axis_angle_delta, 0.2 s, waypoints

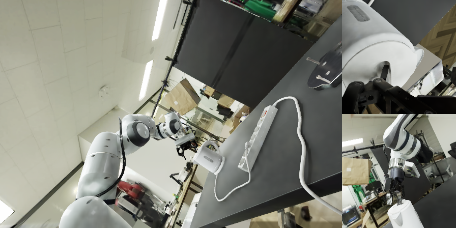R 698 376 202, -16 58 -80, -61 58 54, 88. Camera -77 -552 315, 75 65 13, 41 -29 -86

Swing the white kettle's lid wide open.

position: 1.3 0.1 0.9; rotation: 0.85 0.50 -0.19 16.3; gripper: 8.8
